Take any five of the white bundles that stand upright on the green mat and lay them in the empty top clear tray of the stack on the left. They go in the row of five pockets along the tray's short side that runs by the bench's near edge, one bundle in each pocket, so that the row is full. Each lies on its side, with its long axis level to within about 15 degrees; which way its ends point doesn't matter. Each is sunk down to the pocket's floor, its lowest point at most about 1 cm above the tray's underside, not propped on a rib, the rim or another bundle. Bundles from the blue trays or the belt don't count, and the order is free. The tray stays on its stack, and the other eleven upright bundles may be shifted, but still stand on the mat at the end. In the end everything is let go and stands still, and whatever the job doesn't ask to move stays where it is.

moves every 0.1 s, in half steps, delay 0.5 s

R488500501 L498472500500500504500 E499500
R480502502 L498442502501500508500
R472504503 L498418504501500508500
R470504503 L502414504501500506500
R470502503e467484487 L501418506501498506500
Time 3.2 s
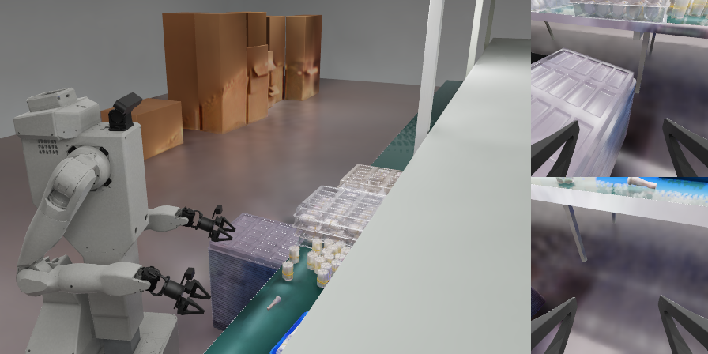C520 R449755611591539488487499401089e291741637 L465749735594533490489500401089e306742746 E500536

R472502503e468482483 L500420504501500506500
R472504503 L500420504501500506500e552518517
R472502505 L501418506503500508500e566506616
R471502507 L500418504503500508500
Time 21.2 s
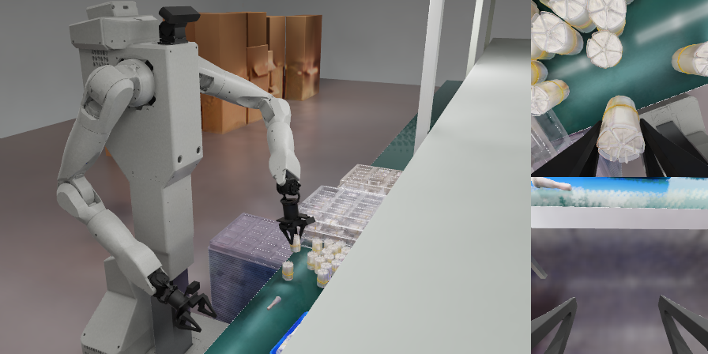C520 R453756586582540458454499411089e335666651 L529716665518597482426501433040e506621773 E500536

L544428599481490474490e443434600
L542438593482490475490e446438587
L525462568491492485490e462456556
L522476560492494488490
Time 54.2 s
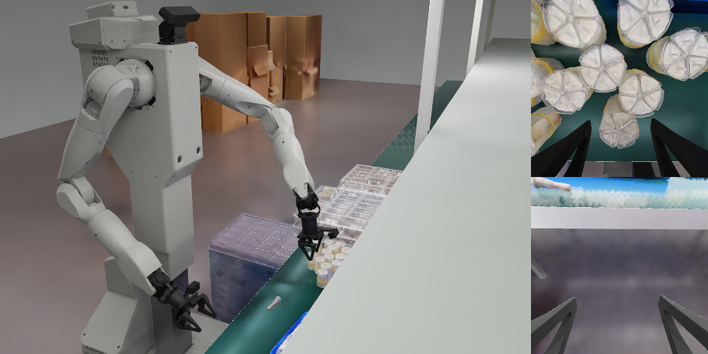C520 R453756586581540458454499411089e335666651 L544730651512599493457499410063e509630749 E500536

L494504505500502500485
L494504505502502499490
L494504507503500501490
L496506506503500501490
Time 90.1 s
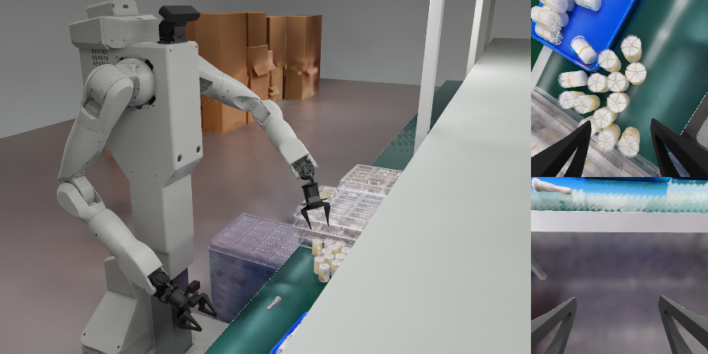C520 R453755585582539458454499411089e335665650 L550707660519590461402520500063e499627778 E500536

L506500424521524508500
L516500446515516499500
L508494432512518501500
L499506438517522507500
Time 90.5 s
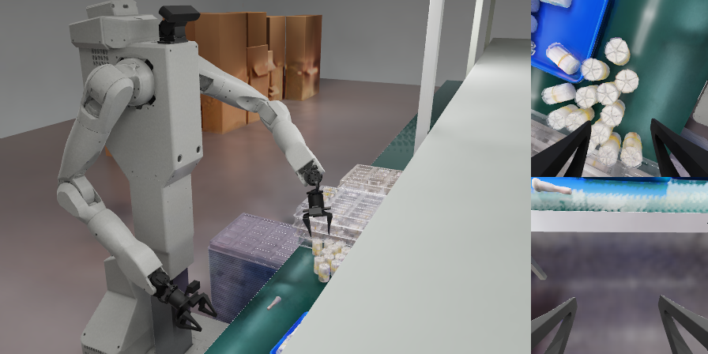C520 R453755585582539458454499411089e335665650 L551710651511595470402516514063e507625763 E500536

L510514455517516503500
L505506449507512501500
L501514460506510504500
L506530480510508502500
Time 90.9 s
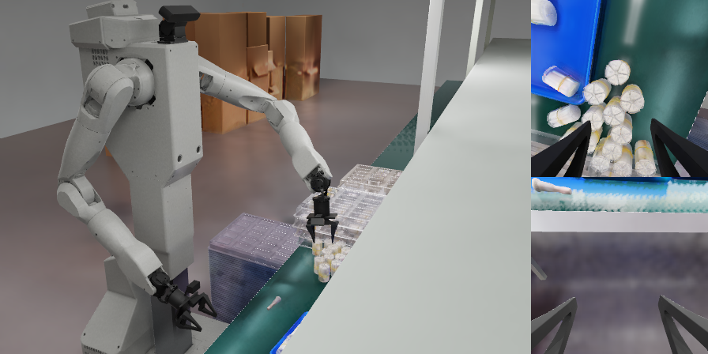C520 R453755585582539458454499411089e335665650 L550710639503598480405508529063e514622746 E500536

L500526482507506501500e487522459
L498518481505506502500e487524468
L494518483504504503500
L490520489504504503500
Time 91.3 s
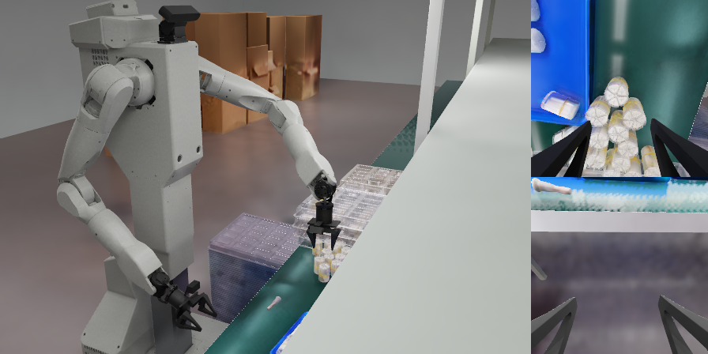C520 R453755585582539458454499411089e335665651 L552713631499599490408503539063e516620733 E500536

L494520496
L497520499
L499522503
L496518502e486524498
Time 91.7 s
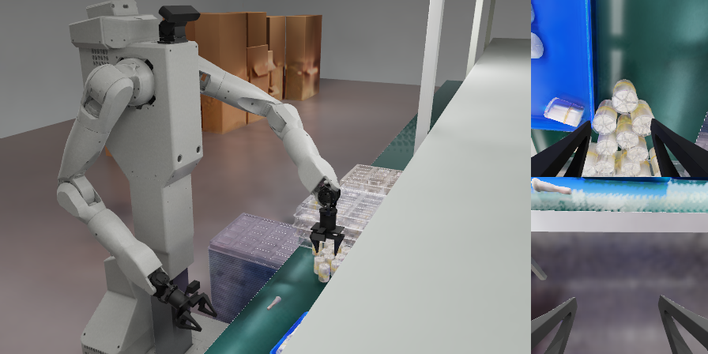C520 R453755585582539458454499411089e335665651 L553716629498600494409501542063e515622726 E500536

L496512500e489522501
L491512500
L492510502
L496506500
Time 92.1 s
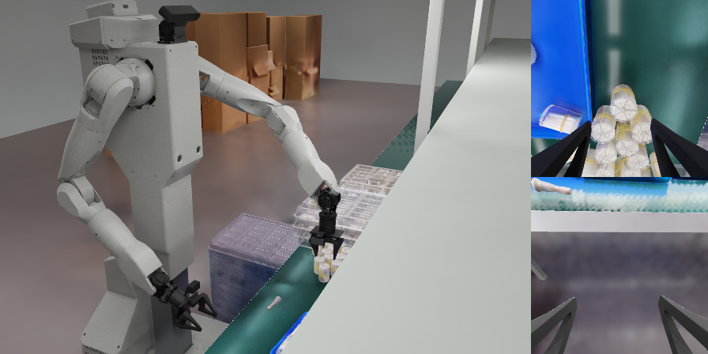C520 R453755585582539458454499411089e335665651 L552719628498600495409500542063e514623724 E500536

hold
hold
L496518506
L496532511501502502500
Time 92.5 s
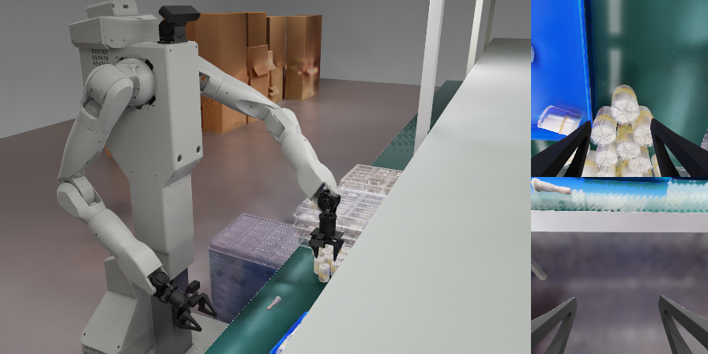C520 R453755585582539458454499411089e335665651 L552720628498600495410500543063e513625723 E500536

L496542511
L498540505
L497532499
L496524497
L499520498
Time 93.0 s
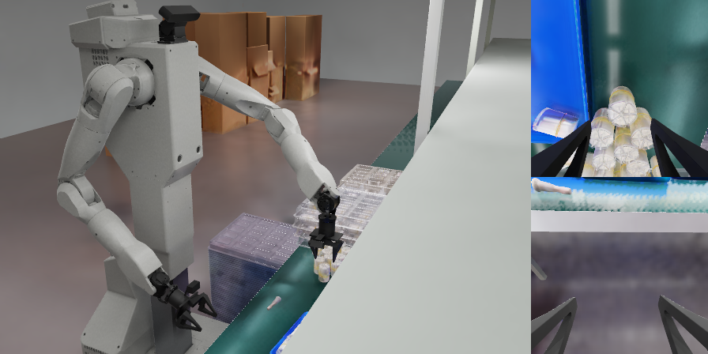C520 R453755585582539458454499411089e335665651 L552722629497600495410499543063e512626723 E500536

L500518500
L501518502
L500520500e487520495
L500518500500500500493e487518495
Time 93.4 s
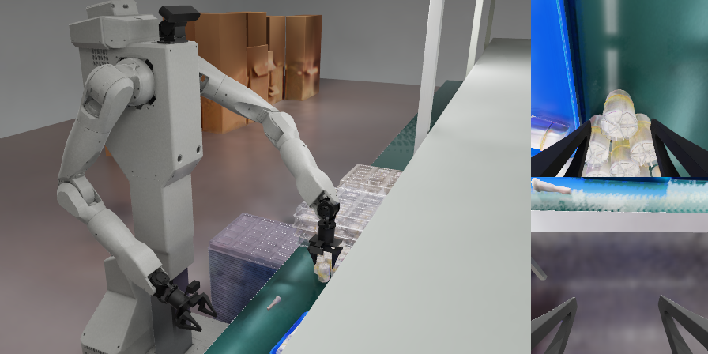C520 R453755585582539458454499411089e335665651 L551728630496600496410499544063e510629721 E500536

L496518500500500500493
L495512503500500500467
L498506501500500500472
L502502499500500500485
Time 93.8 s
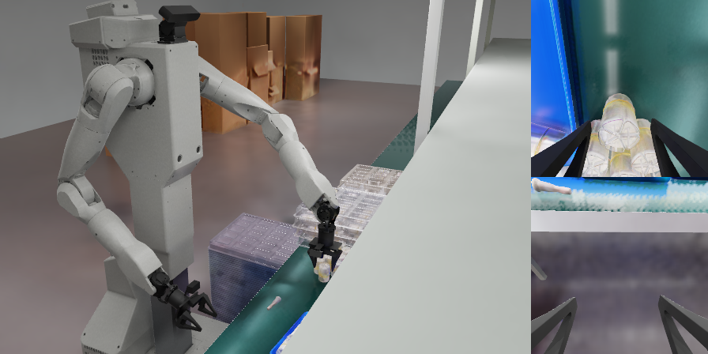C520 R453755585582539458454499411089e335665650 L552731630497600496410500544063e509630720 E500536

L500502500500500500490
L502502499500500500490
L502502499500500500490
hold
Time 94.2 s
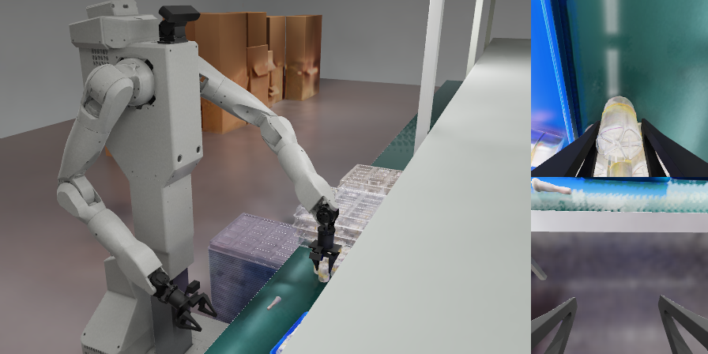C520 R453755585582539458454499411089e335665651 L551733630497600496410499544039e508632719 E500536

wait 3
L504490498
L506478495
L509460496
L515442495
L518422500
L518410505
L512404516494494496490
L510404526490490494490
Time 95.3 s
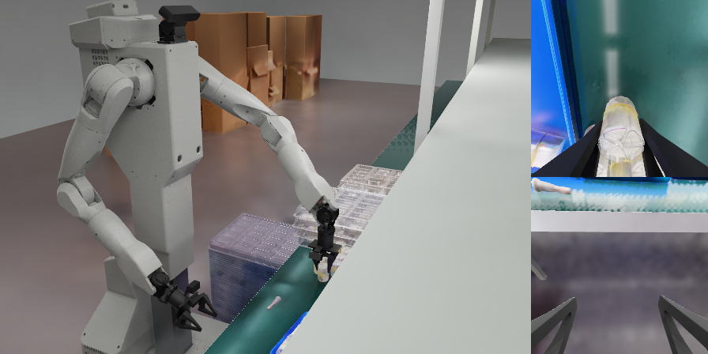C520 R453755585582539458454499411089e335665651 L551730628496600496411498545039e509630720 E500536

L506436555483480493490
L507464574478472491490
L497492588475468494490e457544638
L485510598476470496490e443552636
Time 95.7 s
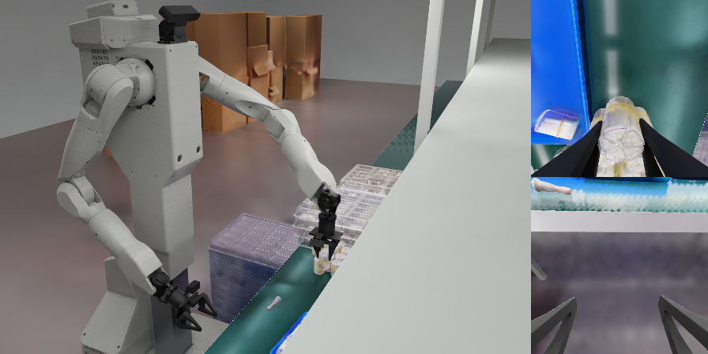C520 R453755585582539458454499411089e335665651 L551714627497600494410499544039e513625727 E500536

L480510594475468494490e432552632
L479502592472468493490e425546631
L484498592470466492490e418542630
L485496598469464490490e411536629
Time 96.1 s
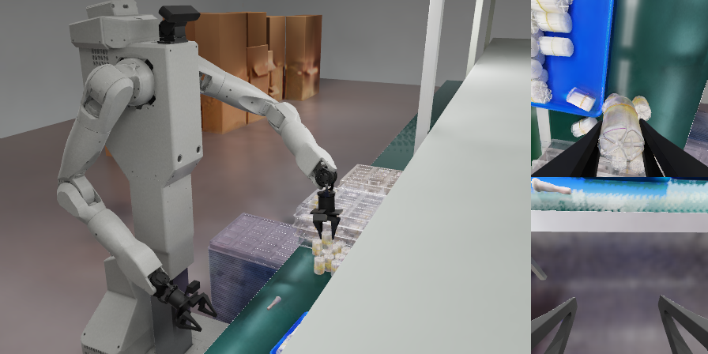C520 R453755585582539458454499411089e335665651 L554700634505597478405512529039e512625745 E500536

L485498607466462490490e402532633
L482496611464460489490e395526634
L483492612461456488490e388520633
L484488616461454488490e386512632
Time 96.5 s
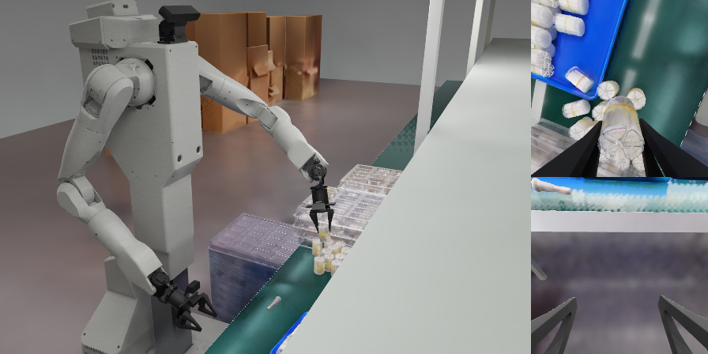C520 R453755585582539458454499411089e335665651 L552699645514592464402519510038e503632763 E500536

L485486622458452487490e381506632
L485484627456448486490e378498629
L486484629456448486490e378492625
L487486612461456488490e395490605
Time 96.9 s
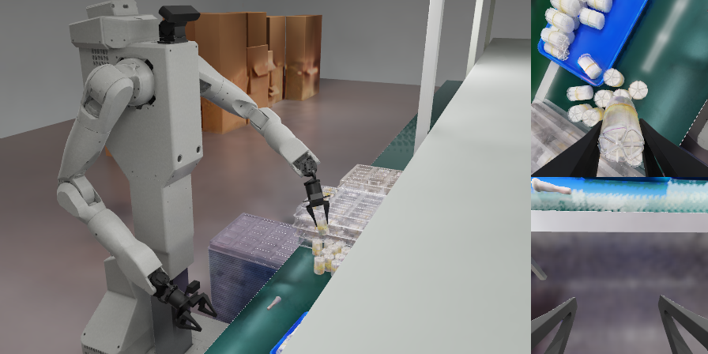C520 R453755585582539458454499411089e335665651 L551698655525585453403523492038e492636778 E500536

L488484614461454488490e397486600
L489488598469462490490e415484582
L487488599469460490490e416482580
L488494581476470491490e434484562
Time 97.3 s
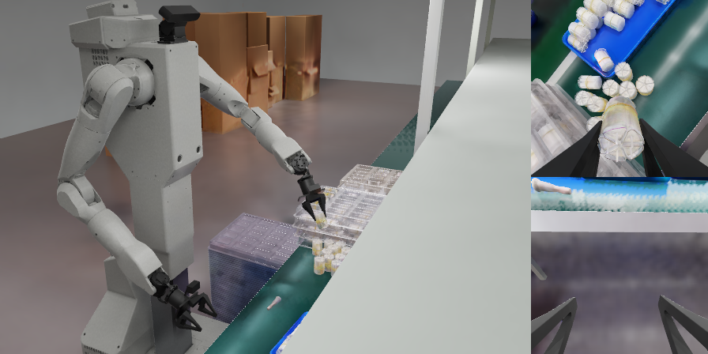C520 R453755585582539458454499411089e335665651 L551696664536575445407525473038e481637789 E500536

L486494582474468492490e434482558
L484494578472468493490e435482555
L485498561480478494490e451486541
L485498561480478494490e451486537
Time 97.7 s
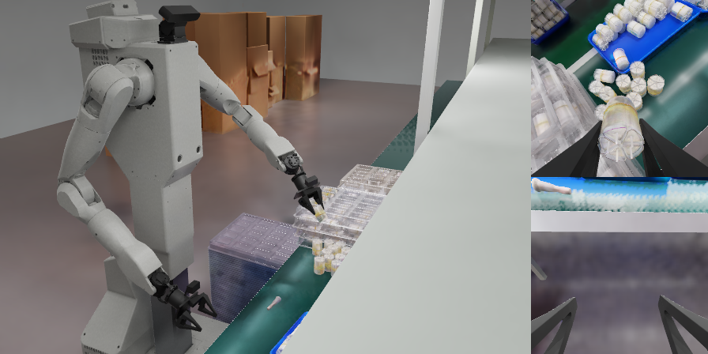C520 R453755585582539458454499411089e335665651 L551693675549564441414524454038e470636799 E500536

L485496562477476493490
L486494564475474494490
L484496563475474494490
L486496555478478495490
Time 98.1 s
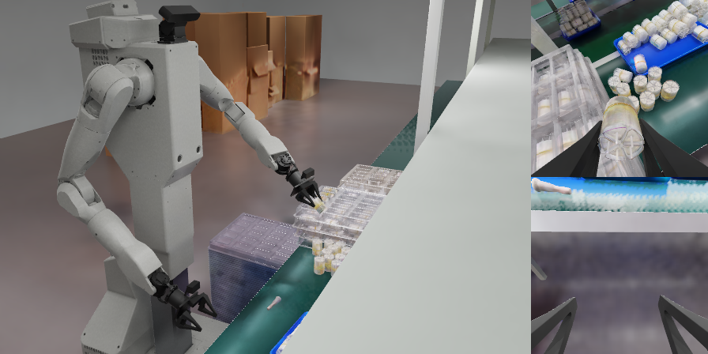C520 R453755585582539458454499411089e335665651 L550690686563551442426519436038e461634807 E500536

L486500536486486498490
L491510527490488498490
L494514520489490496490
L496518520489490496490
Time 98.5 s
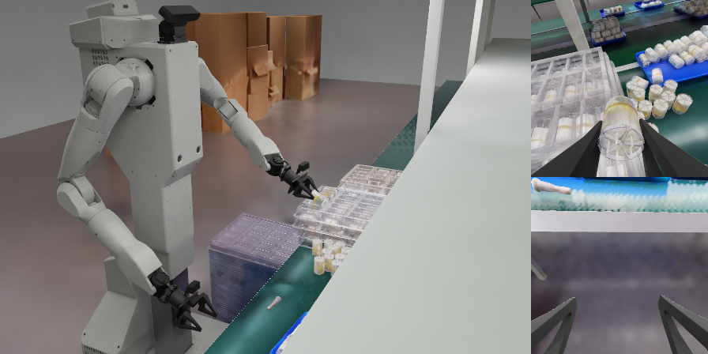C520 R453755585582539458454499411089e335665651 L550687699577536447441509420038e452632813 E500536

L496522520495492498490
L496516515495494498490
L500506509496496497490
L501510506
